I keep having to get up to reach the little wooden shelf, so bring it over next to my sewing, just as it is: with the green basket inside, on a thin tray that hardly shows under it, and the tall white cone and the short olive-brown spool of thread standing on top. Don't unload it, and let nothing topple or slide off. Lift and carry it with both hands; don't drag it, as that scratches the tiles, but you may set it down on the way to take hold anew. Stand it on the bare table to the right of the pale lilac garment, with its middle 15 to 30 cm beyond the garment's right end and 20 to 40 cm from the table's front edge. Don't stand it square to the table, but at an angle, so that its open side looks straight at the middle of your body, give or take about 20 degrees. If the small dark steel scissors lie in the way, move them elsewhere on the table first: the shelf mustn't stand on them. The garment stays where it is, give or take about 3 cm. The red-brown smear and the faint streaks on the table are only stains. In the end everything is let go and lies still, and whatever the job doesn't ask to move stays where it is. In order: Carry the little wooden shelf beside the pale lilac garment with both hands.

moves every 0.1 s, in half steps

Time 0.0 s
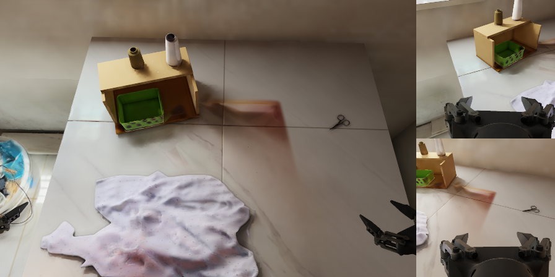C563 R600678294469557576593500537090e593644151 L383676304535557574590501457089e376647164

R481502518498500500500 L505502510502498500500
R463504535496502498500 L510504519502494500500
R425502564494500498494e557472540 L523506530502492500500e487478507
R402502584492498497494e583464564 L531506540504492500500e481468510
R383512590488496495491 L540514547504488500492
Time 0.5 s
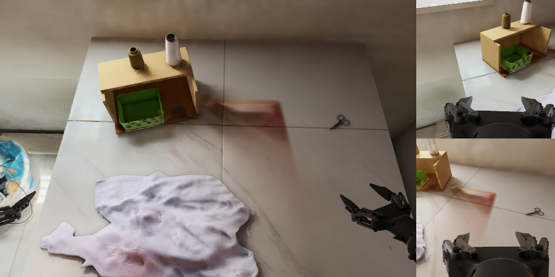C563 R589679308474561575595501532084e604640161 L385677311528555579594502465089e373644166

R377510594488496495495 L543514557506486498492
R373516592486494495492e615412661 L551512564506486498490e463492541
R373518592486494495495 L549512566506484498494e452476552
R371516595488494497493 L553518562506486500492
R369512595488494497495 L551516564506486500494
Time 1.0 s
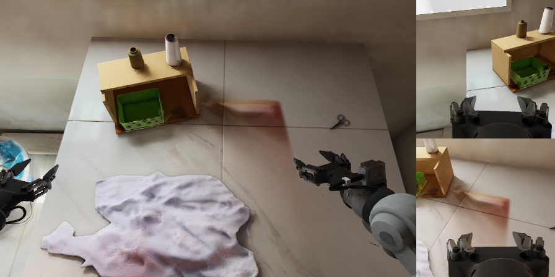C563 R563681332479569569596501529074e626628201 L394680328515549586598503481075e363643179

R373510596488496497492 L553514566506484498492e445480591
R369512597488496497494 L553512566508484497494e442466605
R370508599490494497493 L551520562506486500492
R372500605492496497495 L549520562504484500494
R374504602490498497493 L547516564504484498492
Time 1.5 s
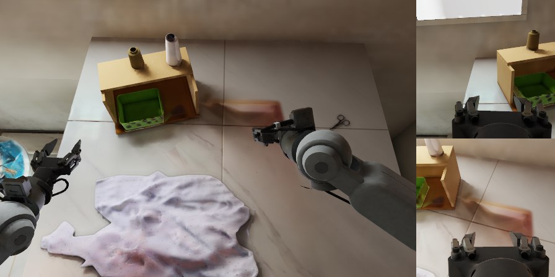C563 R537683356482576562596500527064e622631253 L406683346501543590600502498064e351636209

R374504600490498497495e408460674 L545516565506484500495
R377504598490500497493e396442653 L540518567506482502492
R388502601490500495495 L542520567504484500495
R386500603492500495492 L539520565504484500492
R386506600490502495494e362450607 L535518563506484502495
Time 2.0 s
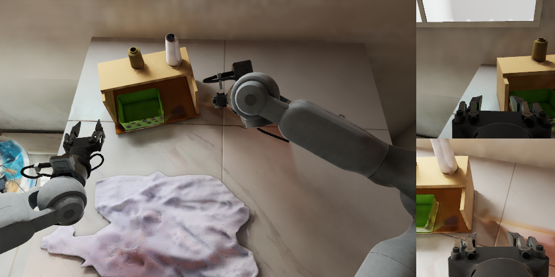C563 R510685380485583554597501525054e597623287 L416686362486537592599501514053e353623251

R385508594490502495493e355442592 L533514556506486502494
R393500597492502495495 L526512548504488500500
R414500575494502496495 L519508537502490500500
R434502553496502496500e400470534 L512504529502492500500
R464506525e445474514 L507502515
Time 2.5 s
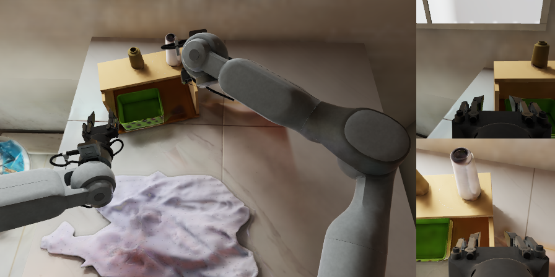C563 R490687398488586549597501523046e569615302 L421688372478535591597500523049e362620271

R491498511 L500500506
hold
hold
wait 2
R499512508 L495508516
R497524514 L492514531
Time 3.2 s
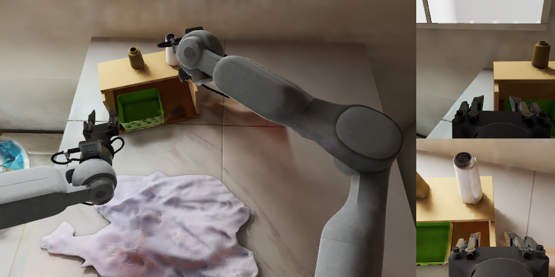C563 R489687400489586549597500523046e565614303 L421689374478535591597500523049e363621273

R498548522 L488526555
R494562527e469504509 L484532572
R494574531e461506509 L477538584
R497570536 L473540588
R496558530 L476534576
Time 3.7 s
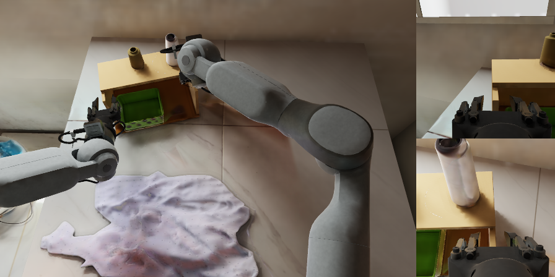C563 R488701408489586549597500523046e558617305 L418698392479535591597500523049e368624280

R496554520 L479528562
R495538514 L487518541
R497530510e478496504 L490512529
R496516504500500500460e486488501 L495506514500500502460
R502502504500500498460 L498504504500500502460
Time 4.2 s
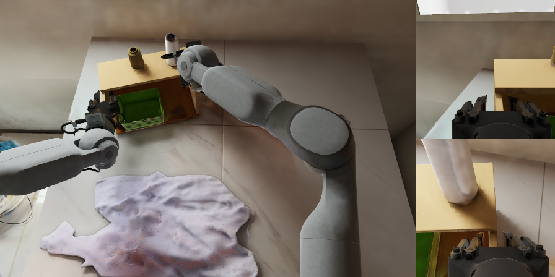C563 R488708411489587549597500523025e553619306 L415701400478534591597500524028e372626284

R498496502500500500465 L502502500500500500463
R498500500500500500485 L502502500500500500483
R502500502502500500491 L500502500500500500491
R502500502502500500490 L500502500500500500491
R500500502500500500490 L500502500500500500491
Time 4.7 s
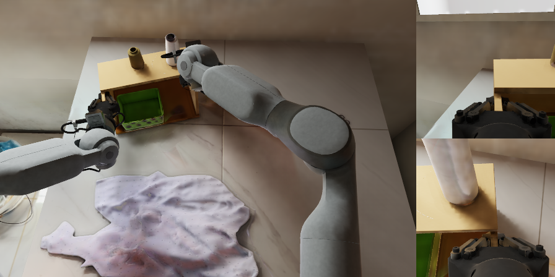C563 R487708410488586549597500523010e553619306 L415701400478534591597500524010e372626284

R500492502 L500494498
R502484502 L500486498
R502468502 L502472500
R500454504 L500456502
R499440508 L500442506
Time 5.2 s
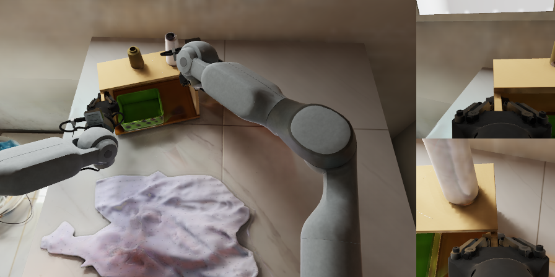C563 R488705409489588547597500523010e553617306 L415699399478536591597501523010e371624283

R499434510e500454494 L499436508
R501446510e498458494 L501446508
R499454510 L498458506
R497470508 L498472504
R497478508 L498480504
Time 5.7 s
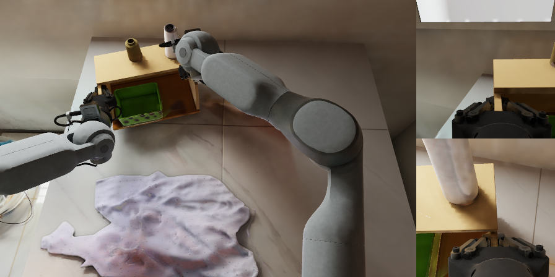C563 R488698410489587547597500523010e553612305 L415692400478536591597501523010e369622281

R499482508 L498484504
R499482508 L498484504
R499482508 L498484506
R499482508 L498484506
R498486506 L500488504
R498492506 L500494502
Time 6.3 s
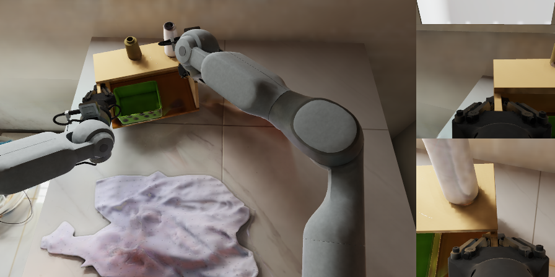C563 R488697410489587548597500523010e553611305 L415690400478535591597500524010e369622281

R500496504
R500496502
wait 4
R513498489502502500490 L514500495500504500491
R528500478502506500490 L527500490500506500491
R551502458500510500490 L549502482500510500491
R566502447498512500490 L562502477500512500491
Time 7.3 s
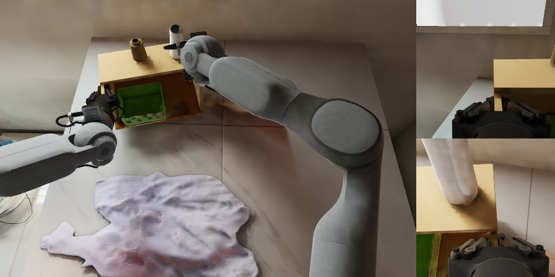C563 R494696405491586550598500518010e561608303 L421689398482534592598500519010e369621281

R581502431498514500490 L578504472498516500491
R588504423498514500490 L586504467498518500491
R590504421500516498490 L589506465500518500491
R590504421500516498490 L590504467500518500491
R590504419498516500490e592506452 L591506465498518500491
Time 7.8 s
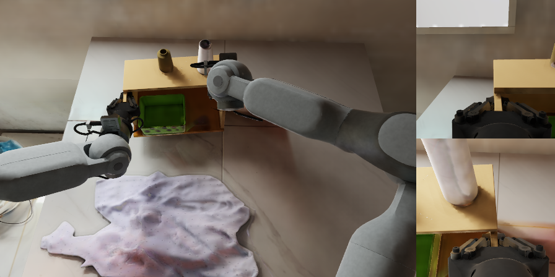C563 R514695388498586551600500504010e582604294 L441689391495533594600500505010e372621284

R590506417498516500490e592516448 L593506464498518500491
R588504419498516500490 L593504464500518500491
R586506419498516500490 L591504465500518500491
R586504417500516500490 L594502466500520500491
R586504417500516500490e577526434 L595504464498520500491
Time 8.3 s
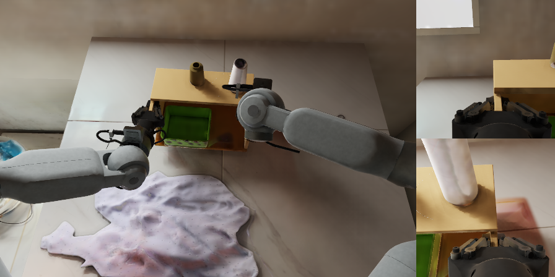C563 R535695368506586551599500489010e602606280 L463689383510533594599500489010e378622290

R586504417498516500490e575532430 L597506462498518500491
R586504419498518500490 L595504462500518500491
R584506417500518500490 L597506462500520500491e534518527
R584504417500518500490 L599504462500520500491
R586504417500516500490 L601506460498518500491
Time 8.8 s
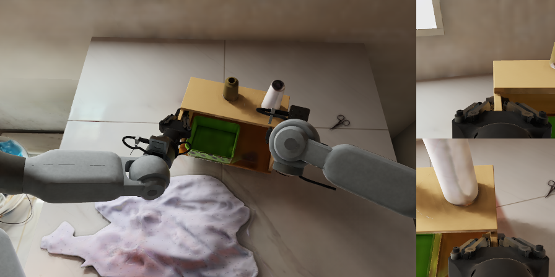C563 R556695349514586549596500473010e617612261 L487689375525532591597500474010e387624297

R586504417500518500490 L601504460498518500491
R584502417500518500490 L603504460498520500491
R584504417500518500490 L603504462498520500491
R584504417500518500490 L605504461500520500491
R584504417500518500490 L607506459500520500491e556524526
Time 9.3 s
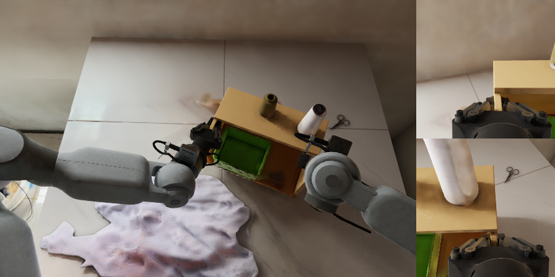C563 R576695329522586547591500458010e627621236 L513688366539532586591500459010e401625304

R583502415500518500490 L607506457500520500491e558524523
R581502415500520500490 L607506457498520500491
R580504417500520500490 L607504459498520500491
R580502419500518500490 L607504459500518500491
R580500421502518500490 L609504457500518500491
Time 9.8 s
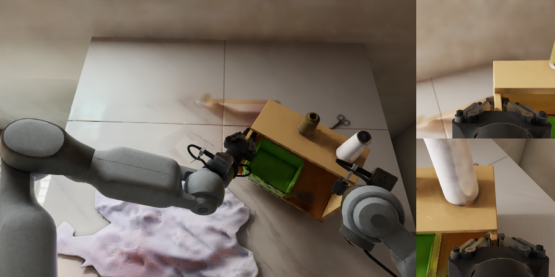C563 R596695309529586543583500444010e628636207 L539689356553532579583500444010e417629310

R576502420502520500490 L607504457500520500491
R568506426500518500490 L599510462498518500491e559528507
R565512433500516500490 L593516462498516500491e557534505
R556522443500514498490e467492412 L578528468498512500491
R544530450500512498490e472470424 L564536471498512500491
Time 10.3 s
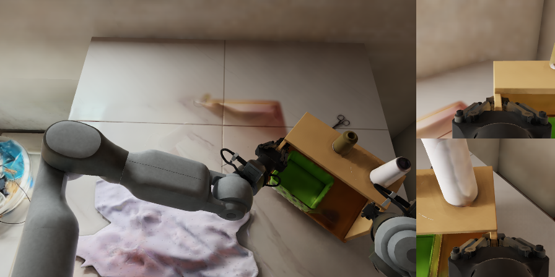C563 R611698294535585539574501432010e620645184 L562691348563532571575500434010e431635311

R529540462498506498490 L544544478498508500491
R520546470 L529550482498506500491
R509540483e497464484 L513544489
R501534490e506456498 L503538492
R500524494 L500528496
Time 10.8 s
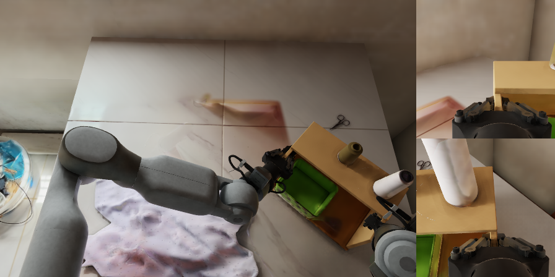C563 R615706291536585539572502430011e617638177 L567699346565532569573500431010e436639311

R500518494 L500524496
R500512494496498498536 L500516496500500500537
R500510494496498498536e504486506 L500512496498500502537
R493510493496498500530 L498516494496500502531
R487512491496496500511 L498514494498500502511
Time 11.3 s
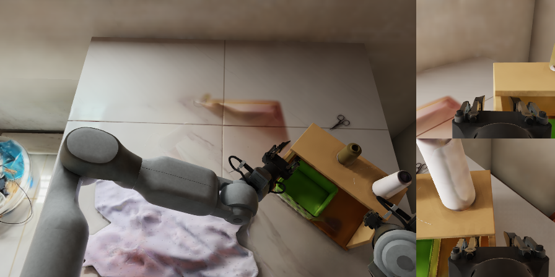C563 R617706291538584539571501429045e618636177 L567699346565531569573500431045e436640311

R487512491496496502500 L498516494
R485514491494496502500 L498518494
R491512491 L500514494
R494506496 L500508496
R496504498 L500504498
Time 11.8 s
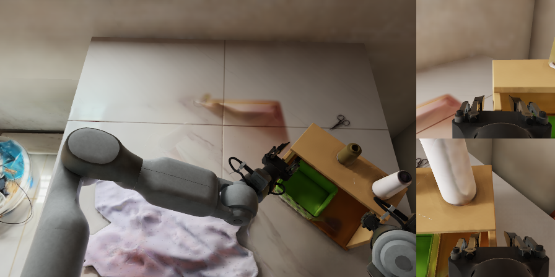C563 R615708290537585538572500430045e618636177 L567701346565532569573500431046e436640311

hold
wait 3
R494488495 L487496487
R489474489 L476490474
R485450483500500500508 L458478455500502500505
R482436479500502502508e493484483 L447468442500502500505
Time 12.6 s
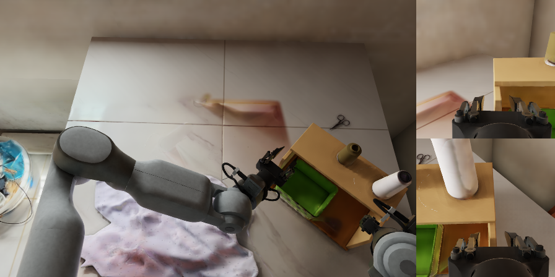C563 R611702287535587536572500431050e618636176 L561699340565532569573501432049e432639311

R483426483500502504526e497474490 L440466433500502498524
R488426479496500502522 L444468428500502498521
R495438486494500502531 L453476444498502500533
R496450496496502504519e507474509 L466478457500502500522
R500470504500502502512e504472506 L482486479500500500514
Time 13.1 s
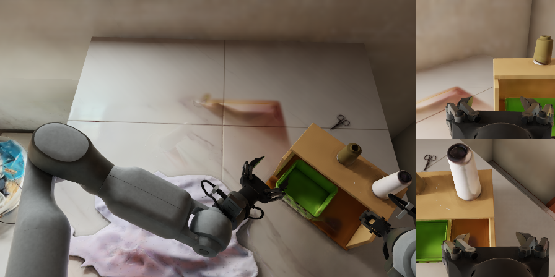C563 R607689283530590532572500431088e618632177 L549693327565532569573500431088e423635311

R508488501 L495494488
R504498500
R504496502 L500496502
R504496502 L500496502
R504498502 L498496502
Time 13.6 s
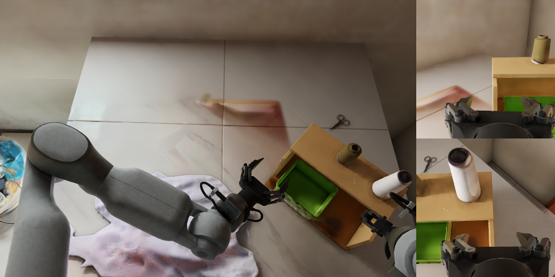C563 R608688283531590532572500431089e618630177 L549693326565533568572500431089e423635311

R504498500 L498496502
hold
hold
hold
hold
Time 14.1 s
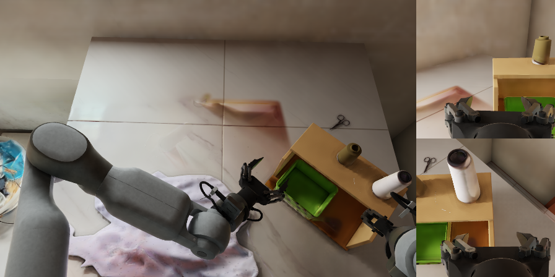C563 R608688283531590532572500431089e618630177 L549693327565533569573500431089e423635311

hold
hold
hold
hold
hold
